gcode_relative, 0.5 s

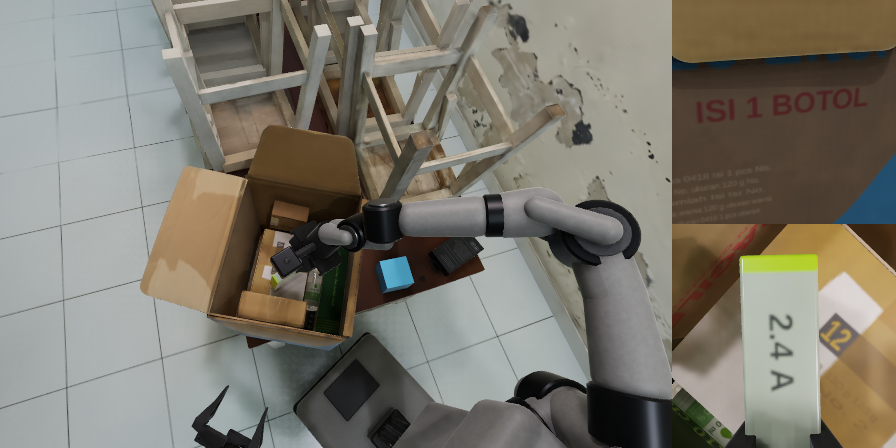R 496 -24 360, 15 50 -86, 99 -13 10, 13. L 372 226 266, 35 -93 10, -93 -36 0, 89. Base. Camera 346 99 1068, 22 -32 -92, -69 -72 9

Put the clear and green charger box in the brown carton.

T1 G91 G1 X0.6 Y1.3 Z-10.3 A0.4 B-0.6 C-0.2 S0.4
